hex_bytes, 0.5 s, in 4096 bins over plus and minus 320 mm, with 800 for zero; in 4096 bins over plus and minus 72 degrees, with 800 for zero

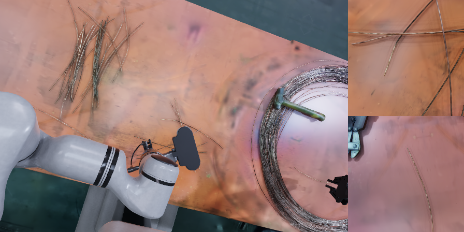R 626 626 -210, 13 99 0, -37 5 -93, 13. L 24 662 -95, 1 100 -1, 28 -1 -96, 2. Camera 709, 15 99 3, 99 -15 0

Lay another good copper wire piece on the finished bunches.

800800800800800800CA17576CC7F18007FD6F7FFF
